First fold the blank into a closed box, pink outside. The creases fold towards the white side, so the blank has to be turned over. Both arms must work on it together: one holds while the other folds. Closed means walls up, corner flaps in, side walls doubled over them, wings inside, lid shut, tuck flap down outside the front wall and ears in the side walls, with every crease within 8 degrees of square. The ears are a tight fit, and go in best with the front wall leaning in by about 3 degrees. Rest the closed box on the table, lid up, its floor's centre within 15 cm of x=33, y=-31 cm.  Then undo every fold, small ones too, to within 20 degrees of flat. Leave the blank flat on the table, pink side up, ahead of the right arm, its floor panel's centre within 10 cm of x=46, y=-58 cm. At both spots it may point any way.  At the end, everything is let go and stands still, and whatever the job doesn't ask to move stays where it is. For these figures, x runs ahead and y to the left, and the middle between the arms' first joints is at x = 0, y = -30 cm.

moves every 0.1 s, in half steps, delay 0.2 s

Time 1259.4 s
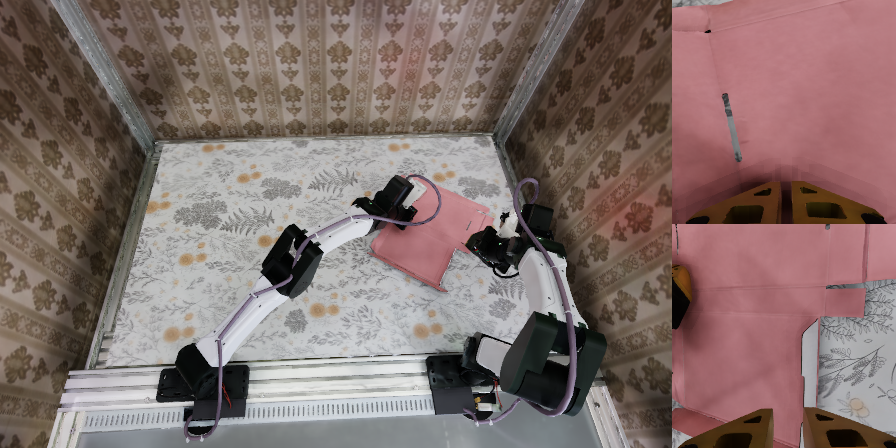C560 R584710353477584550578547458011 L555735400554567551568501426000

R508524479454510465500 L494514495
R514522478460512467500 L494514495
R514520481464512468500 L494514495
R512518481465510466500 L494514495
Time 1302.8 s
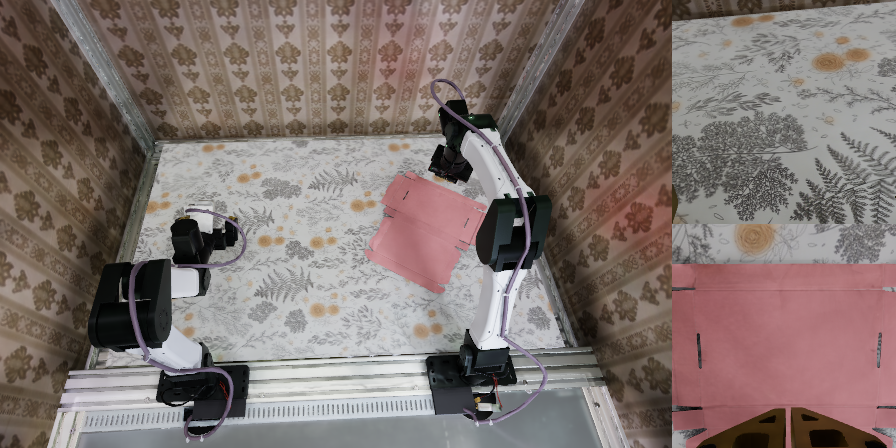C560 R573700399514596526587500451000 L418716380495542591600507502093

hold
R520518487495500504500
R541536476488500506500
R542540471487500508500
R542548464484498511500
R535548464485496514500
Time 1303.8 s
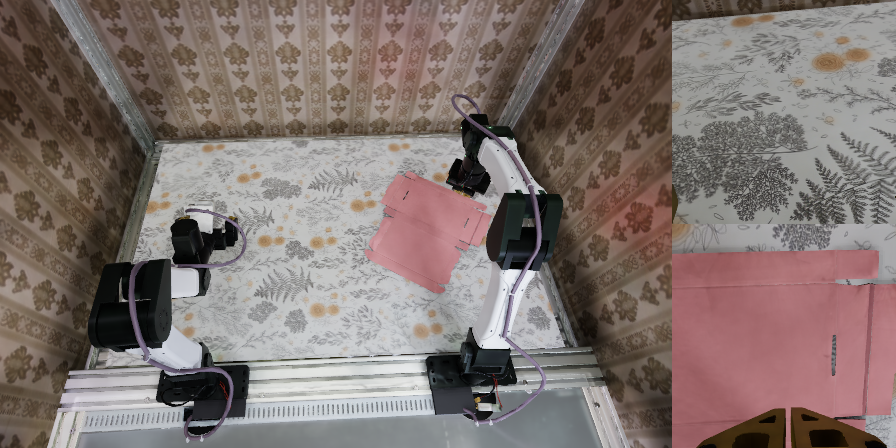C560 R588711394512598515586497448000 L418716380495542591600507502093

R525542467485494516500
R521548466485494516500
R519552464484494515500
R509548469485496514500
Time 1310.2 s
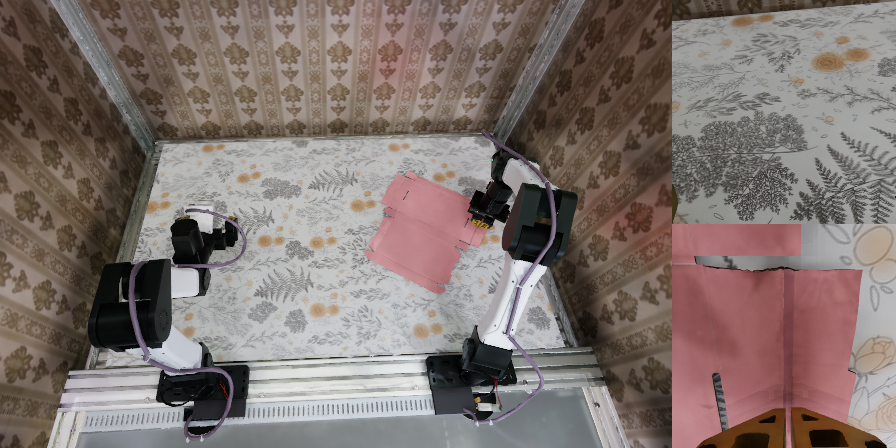C560 R603731384498600498587501450000 L418716380495542591600507502093

R499462502
R501462506506500499500
R501462508507500498500
R501464508508500499500
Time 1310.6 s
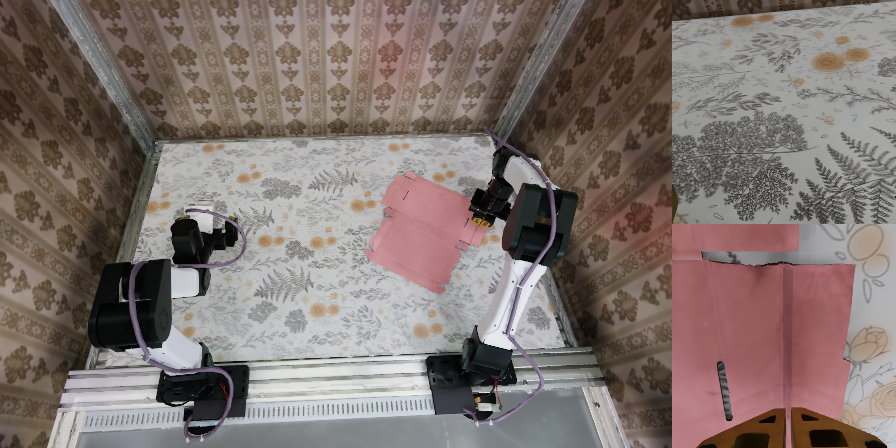C560 R602730382498600496587500450000 L418716380495542591600507502093

R500470507507500498500
R501476506506500499500
R499488504
hold
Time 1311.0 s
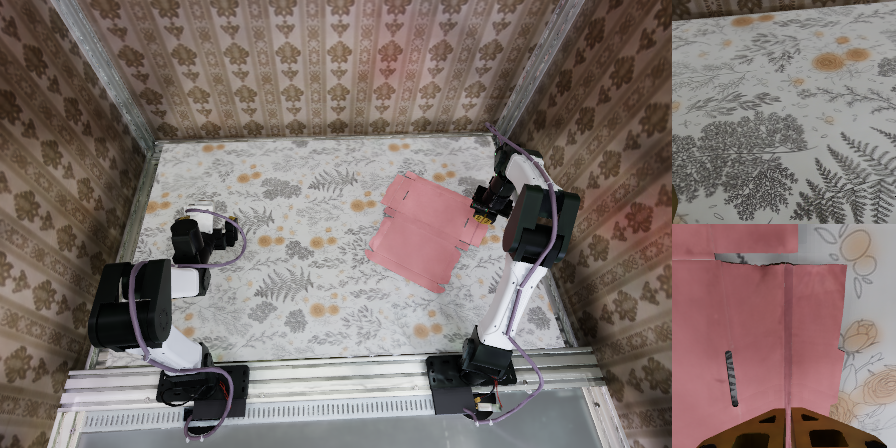C560 R603726383499600499587501450000 L418716380495542591600507502093

R498504499
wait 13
R508502519506490492500
R515502536512478484500
R523502552517468478500
R531502566522462471500
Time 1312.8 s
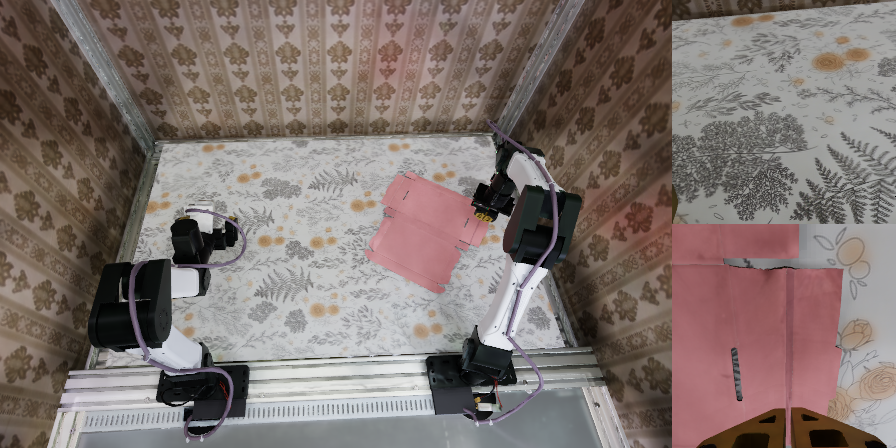C560 R603725384499600501588501452000 L418716380495542591600507502093

R530502570521462468500
R528502569520464470500
R526504562518468473500
R523506550514478478500
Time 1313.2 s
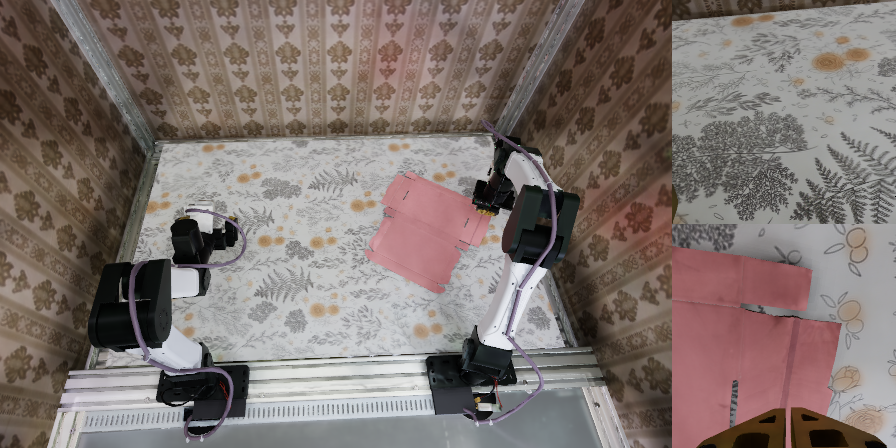C560 R606725390509599509594495467000 L418716380495542591600507502093

R520508543512480481500
R518510539510482483500
R517512538509482484500
R514514538509484484500
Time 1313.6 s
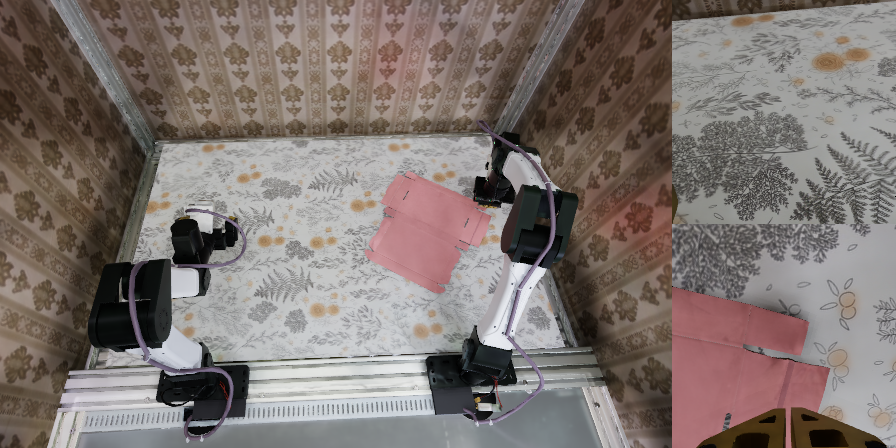C560 R608724395514598516596490475000 L418716380495542591600507502093

R513516535508484483500
R513516535508484483500
R511518528505488486500
R509522522503492490500
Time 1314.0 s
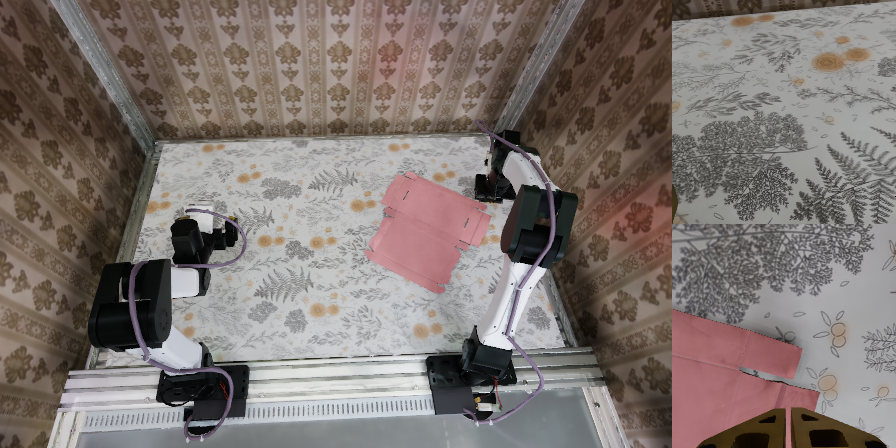C560 R610723398517596521597487481000 L418716380495542591600507502093

R507522518502494491500
R506524515500496493500
R505524514500496493500
R505524514500496493500
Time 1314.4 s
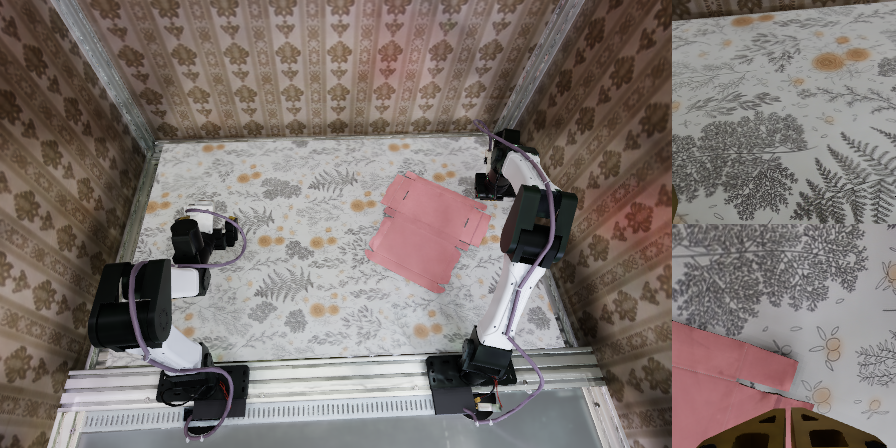C560 R610723399519596522597485483000 L418716380495542591600507502093

R504524511499498494500
R502522504
R502512501
hold
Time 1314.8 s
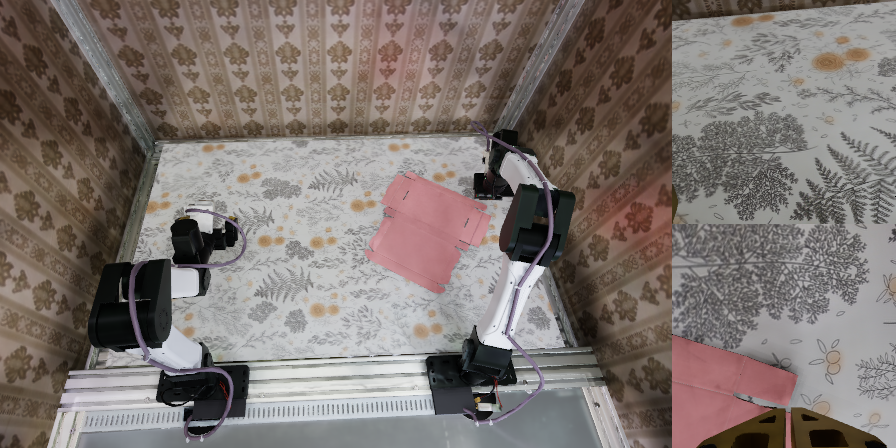C560 R611726401521595523597483484000 L418716380495542591600507502093

R500496503
hold
hold
R492478494506498502500
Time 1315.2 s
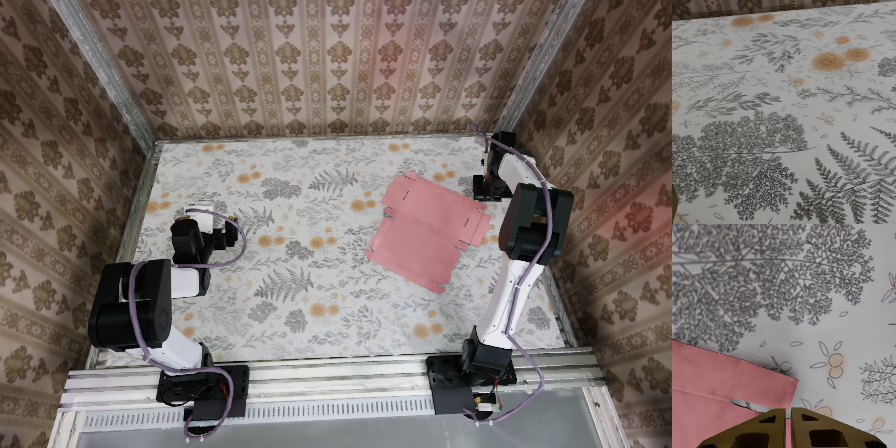C560 R611726401521595522597482484000 L418716380495542591600507502093

R485458486510498503500
R480438480515498504500
R475408483522496504500
R470390487530496503514
R466394482532496504508
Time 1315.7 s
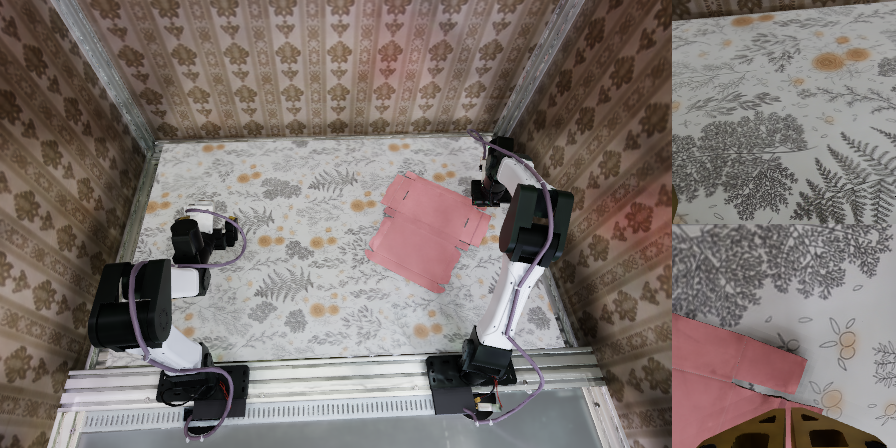C560 R610726396521595521597482485000 L418716380495542591600507502093

R461410473528496506508
R461422473525496507500
R460428470526498509509
R458430466526498509507
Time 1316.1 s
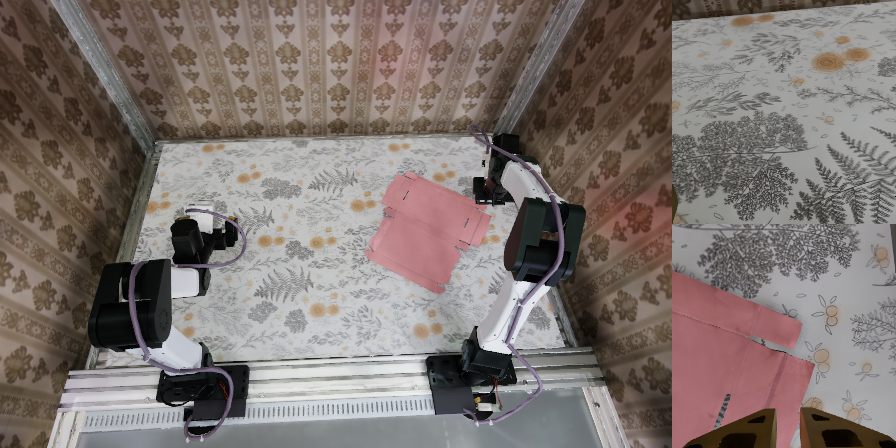C560 R606716392522593530597482486009 L418716380495542591600507502093

R457430465527500511510
R457430465530500510506
R455434466530500510509
R455436463530500510506
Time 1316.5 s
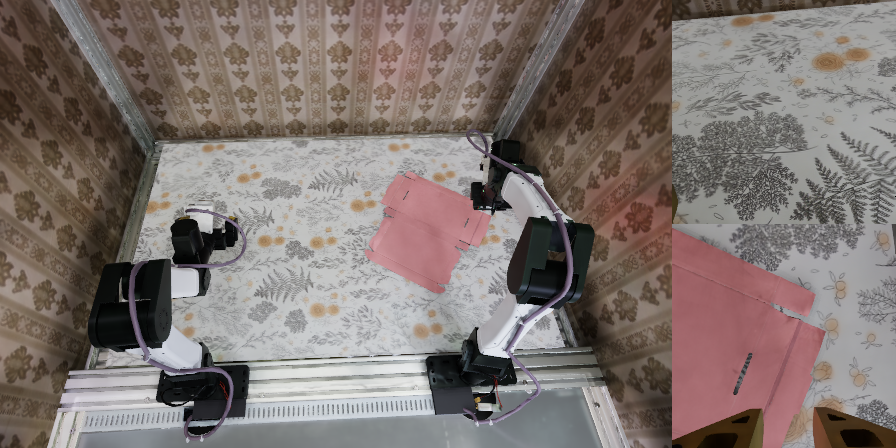C560 R600709384520590538598484488022 L418716380495542591600507502093

R455438463529500512509
R456440462529500512506
R456442462529502512510
R456444462529502512507
